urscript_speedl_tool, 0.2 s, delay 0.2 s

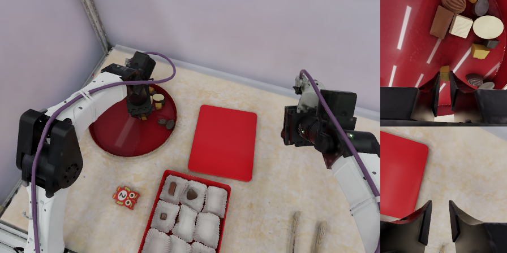R 277 614 301, -5 76 65, 100 0 8, 32. L -163 716 420, -6 95 32, 99 1 16, 17. Camera 750, 0 89 46, 100 0 0

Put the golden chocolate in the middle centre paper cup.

speedl(in_tool([0.000, 0.000, 0.000, 0.00, 0.00, 0.00]), a=5) # right
rq_move(164) # right
speedl(in_tool([-0.096, 0.041, -0.141, -0.05, 0.01, 0.17]), a=5) # left
rq_move(255) # left
